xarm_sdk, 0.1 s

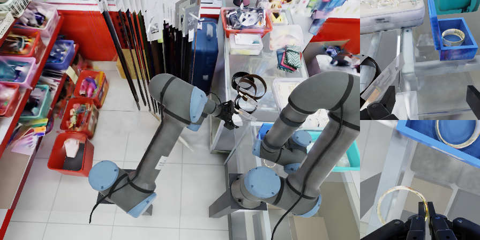R 204 -520 72, 0 0 -100, 34 -94 0, 5. L 423 -321 111, -3 -81 -58, -99 9 -6, 87. Camera -192 6 1241, 47 1 -88, 4 -100 0
right.set_servo_cartesian([203.5, -519.7, 71.9, 179.8, -0.2, 20.0])
right.set_gripper_position(53)
left.set_servo_cartesian([422.8, -321.2, 111.1, -173.7, -54.4, -100.2])
left.set_gripper_position(845)

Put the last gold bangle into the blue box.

right.set_servo_cartesian([205.3, -520.0, 71.1, 179.8, -0.2, 19.8])
right.set_gripper_position(1)
left.set_servo_cartesian([422.6, -321.1, 111.0, -173.7, -54.4, -100.2])
left.set_gripper_position(849)
